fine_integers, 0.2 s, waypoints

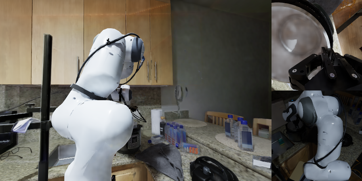R 391 454 212, 1 2 -100, -72 -69 -1, 11. Camera -81 -309 480, 61 79 4, 79 -61 -2
39120,45441,21188,-28751,12242,24,1131

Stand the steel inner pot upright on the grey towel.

38969,45100,26052,-27739,11504,-906,0
